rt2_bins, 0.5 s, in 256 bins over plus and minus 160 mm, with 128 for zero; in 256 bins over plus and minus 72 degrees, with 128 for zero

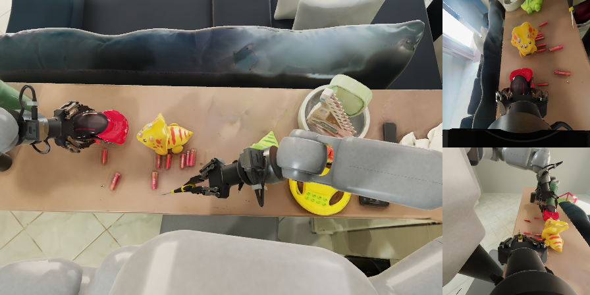R 224 80 121, -22 76 -60, 96 26 -2, 14. L 368 373 67, 40 -31 -86, -92 -10 -39, 87. Camera 115 -18 892, 28 3 -96, 13 -99 0

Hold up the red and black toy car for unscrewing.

0 128 128 128 128 128 128 255 132 129 122 129 128 128 120
